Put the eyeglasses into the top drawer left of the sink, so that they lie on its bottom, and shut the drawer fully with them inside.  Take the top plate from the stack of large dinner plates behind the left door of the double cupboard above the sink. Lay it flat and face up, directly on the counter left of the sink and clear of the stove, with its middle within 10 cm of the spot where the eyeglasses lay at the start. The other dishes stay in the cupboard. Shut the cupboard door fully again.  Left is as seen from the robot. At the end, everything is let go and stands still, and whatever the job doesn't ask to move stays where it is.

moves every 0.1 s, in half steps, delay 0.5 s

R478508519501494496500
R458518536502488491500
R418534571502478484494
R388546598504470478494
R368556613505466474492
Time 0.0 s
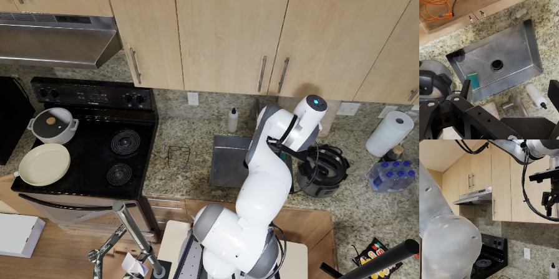C555 R569749419489598516413483545089e511678307

R362560618505464471500
R365560618505464471493
R369560619505466471500
R371562616505466471493
R371564616505464471500
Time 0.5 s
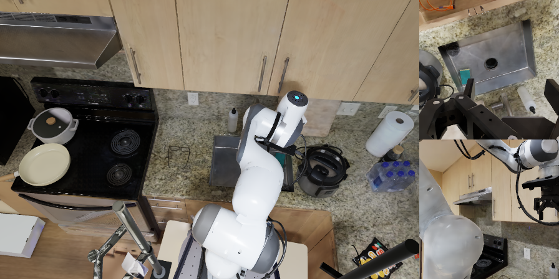C555 R557753429494599516407489534082e511677309

R367568612505464471492
R362568608505464471500
R355576601505464471492
R350582591505464471500
R346590579505464474493
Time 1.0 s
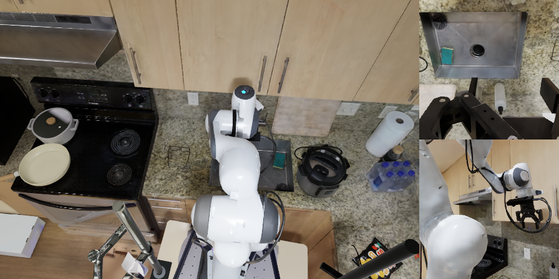C555 R529765449507598519401505509073e512674320

R345596568505464476500
R343602554505466476493
R342606543506468479495
R341610527506468479492
R343612518505470481495
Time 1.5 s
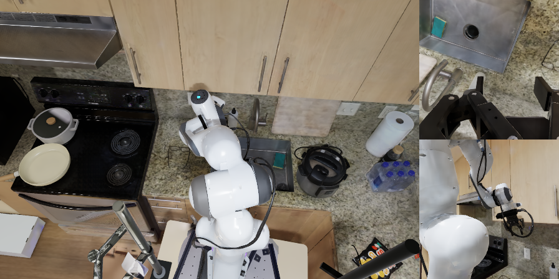C555 R502779464520595525404524485062e510673340

R348616505505472481493
R354618497504474478500
R362622490504474478494
R367626486507474478500
R375632482507472478494
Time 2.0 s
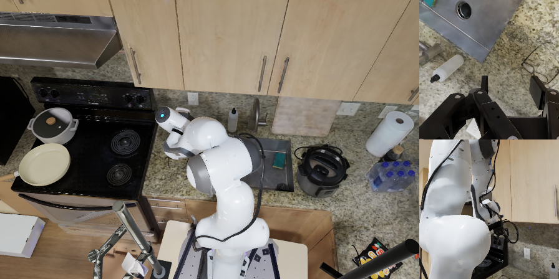C555 R473799469528590533416540463051e506677361

R382636480507472478500
R395642475507472478494
R404646474508472476500
R417650470510472477495
R426652466510472477500
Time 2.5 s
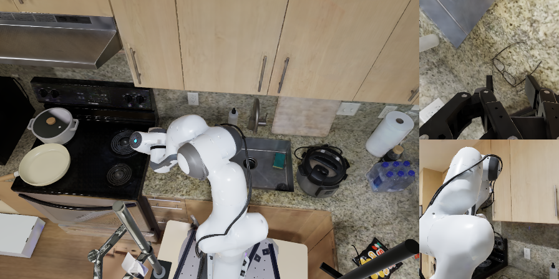C555 R446822463532586540431550448042e495689380

R439654461509474479500
R449654458510474480500
R458652456510474480500
R464652455510474480500
R468652453510472480494
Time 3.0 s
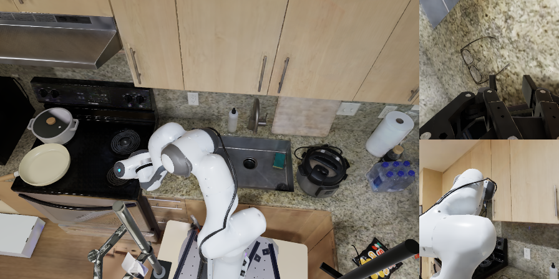C555 R428848452535581548451559436034e479707391

R468652453512472481494
R470646454512474481495
R468640456512476484500
R471610473511480489500
R474580488510484493500
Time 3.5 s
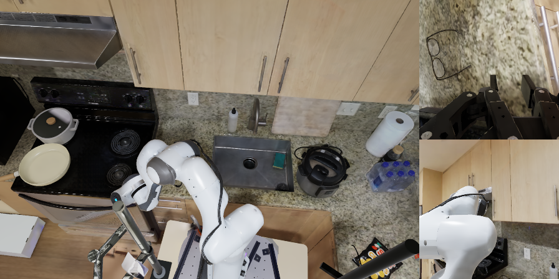C555 R421877439535575555471565430032e463729392

R480544507508490496500
R483516519508496499500
R486500525507498500500
R489494524506498499500
R491494518506496499500
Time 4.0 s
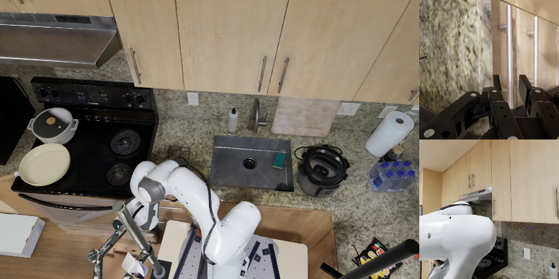C555 R418903426534570562490569428027e452750386

R495496514504496498500
R497498510504496498500
R498500506
R498500503
hold
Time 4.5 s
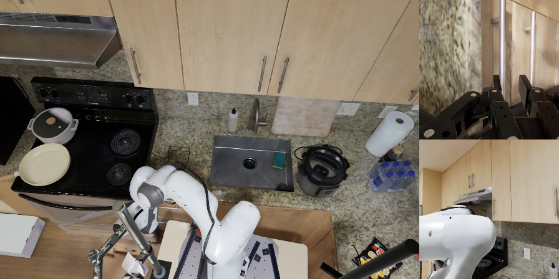C555 R416907426533569564491570429027e450756384

hold
hold
hold
hold
hold
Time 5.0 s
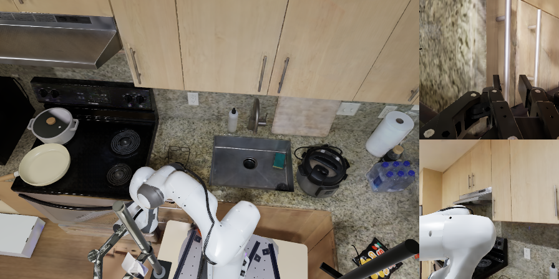C555 R415906427533568566493571430027e450757384

R500512507504500501500
R497526513509498502500
R494550528516496502500
R492572537522494504500
R490582543525496507500
R492586544527496508500
R493574545522498507500
R496564545517500508500
R497548543510502507500
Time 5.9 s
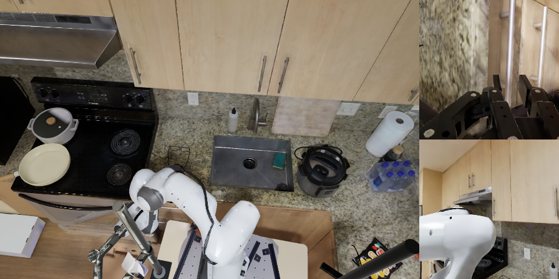C555 R415909430532565569496574433027e450761382

R500538540507502508500
R502530537502502507500
R503530532501502506500
R502528524e510532493
R502526517496502505500e509526494
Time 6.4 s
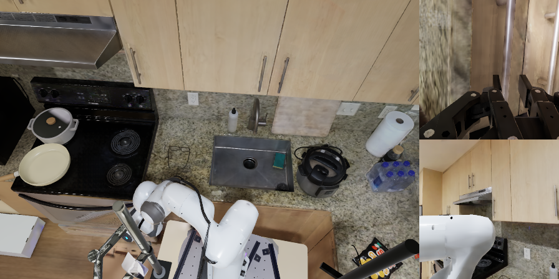C555 R416922438528556578498581442027e450778377

R501520511495502504474
R501514508496504502474
R502510504496504502477
R500508500496504502487
R500508500496504502488
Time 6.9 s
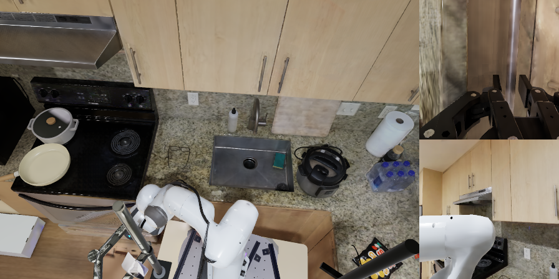C555 R416925444528553580497584445026e452785376

R500508500496504502488
R500508500496502502488
R500508500
R500508500
R500508500
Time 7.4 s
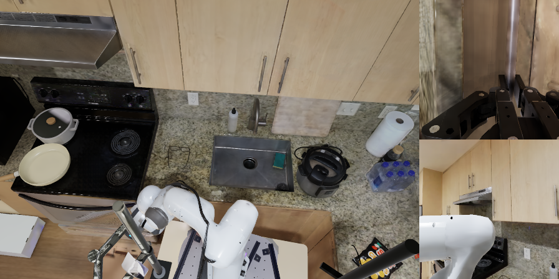C555 R416927445527553580496584445013e453786376

R500508500
R500508500
R500508500
R500508500
R500508500
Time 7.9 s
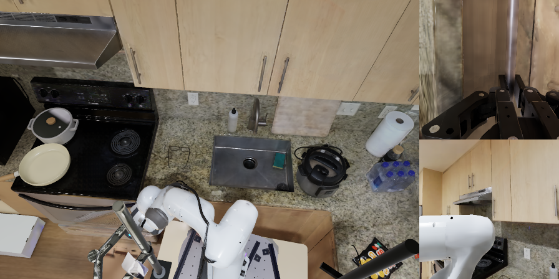C555 R416927445528554579496583445013e452786375

R500508500
R500508500
R500508500
R500508500
R499508494
R500508487493500502490
R497508465487502500490
R495508444482504501490
R492508408473506499490
R488508377464508498490
R486508351460510497490
R485508335455510496490e474436501
R484508329454508498490e476440499
R484508327454508498490
R484508329456506499490
R486508331454506498490
R485508332454506498490
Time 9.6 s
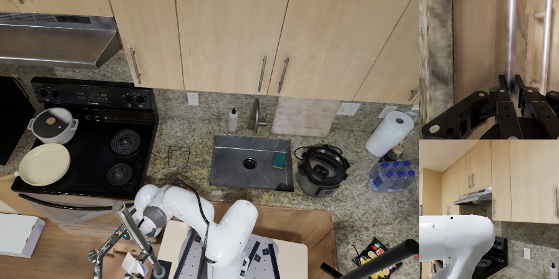C555 R416927436533561572495578437013e451783375

R486508333454506498490
R487508339456506499490e492472501
R487508346456506499490e493478500
R490508372463504499490
R491508393470504503490
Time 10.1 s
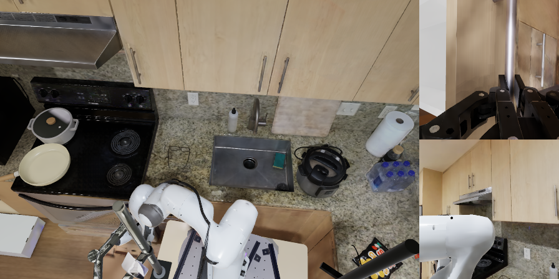C555 R413927414540572557494565424013e448777374

R495508421478502503514
R497508438484500505511
R499508449486500505511
R502502458488500503500
R502500461490500503500
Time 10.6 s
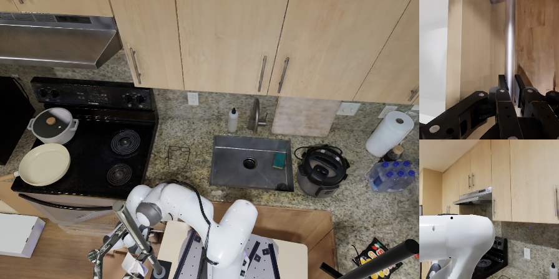C555 R411927394544579542492550414013e446774373

R504500462490502503500
R504500462490502503500
R505500464492502501500
R506498466492502501500
R506498472494502501500
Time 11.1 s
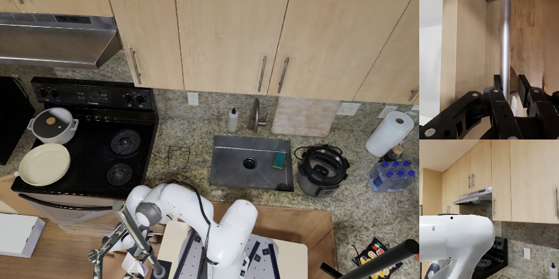C555 R410928390544581538492546411024e446774373

R508498483
R513488487495502504500
R520476487495502506500
R529454482492502514500
R540434478491502518500e507390540
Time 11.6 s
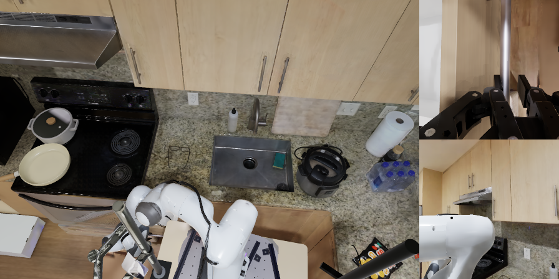C555 R410928387543583536492543410024e446773373

R534410488481504515500e522376560
R524390505471504511500
R509384524468504506500
R499384537464502500500
R498406539471500498500
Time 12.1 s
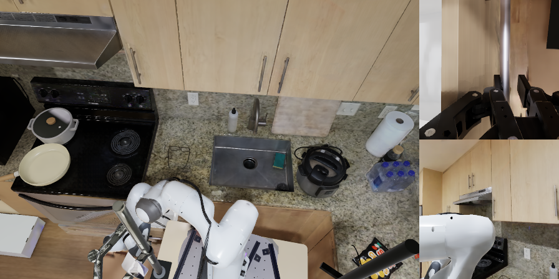C555 R410927383539587530490537408024e447769376

R501432531478498496500
R510460520489498494500
R514478511498496493500
R516486509502496491500
R515488514503496492500
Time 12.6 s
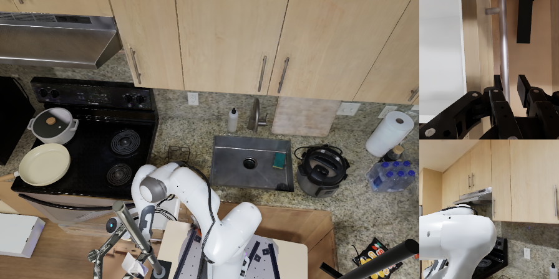C555 R410913381532594509484515402024e453754388

R513488520505498494500
R513488523505498494500
R511488521505498494500
R509490517505498494500
R506494512
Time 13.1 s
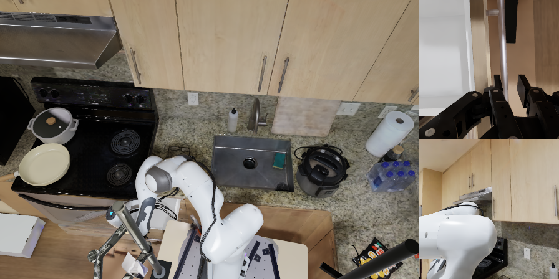C555 R409907382531595500484506401024e458750393

R504498505
hold
hold
hold
R507492520494492501500
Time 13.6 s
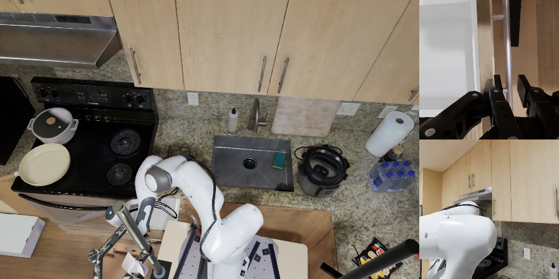C555 R410906384533594502485508401024e458749393

R514482541489484501500
R530462583480470503500
R545444615473460502505
R556434638470452503506
R558432642469450504505
R556438644475448506500
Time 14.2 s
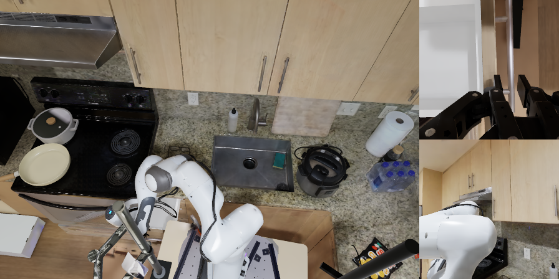C555 R411905385534594502487507401024e460748394

R553446641480446507500
R549454643485446506500e565472530
R547460646490444507500e559478525
R543464654491444508500
R545468662494444508500
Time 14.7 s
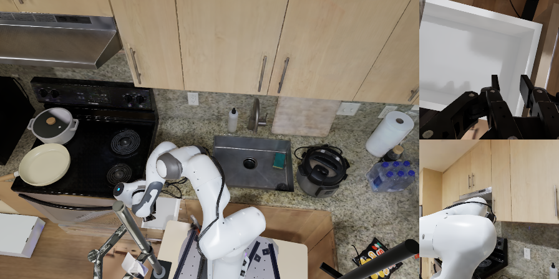C555 R419896409534594498514493401030e471742403

R545474668496444509500
R548478670497442510500
R551482670499440512500
R551484667500440513500
R555490662501440516500
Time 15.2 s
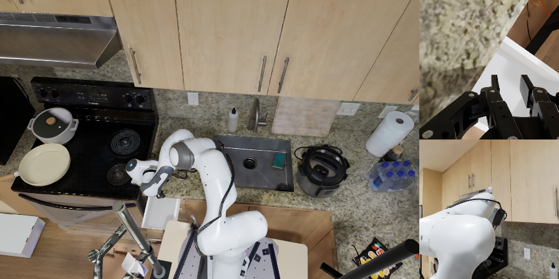C555 R430888437531595500547484413030e485737409

R555496658501438518500
R562506653503436520500e573542520
R567512647504434521500e580550521
R570518636506436522500
R571520625509438522500
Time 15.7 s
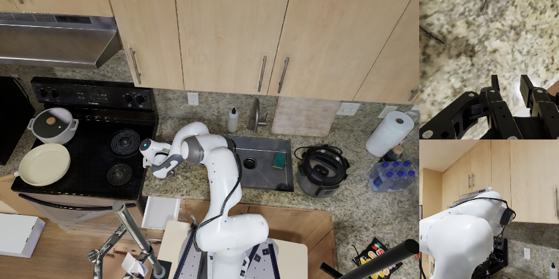C555 R442881467526596507575484436030e496736412

R553522598508450519500
R533520576507462518500
R506518548505478514500
R489516531504488511500
R481514521504494508500
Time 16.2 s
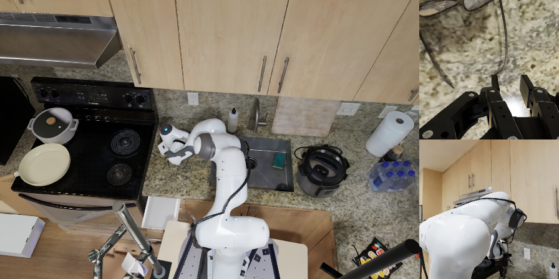C555 R457877492514598514595491471030e509739415

R481514518504496508500
R487514517504498508500
R491514518505500506500
R493512515505500506500
R497510510504500505500
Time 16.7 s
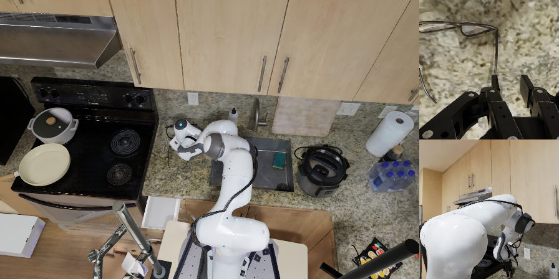C555 R465878502506598517599496490030e517744416

R499506504
hold
hold
R498494499
R498496499
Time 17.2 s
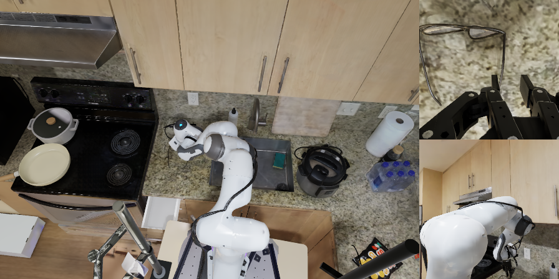C555 R463880503504598519600498492030e517746417

R500496497
R502498497
R502498497
R502498497
R502498497
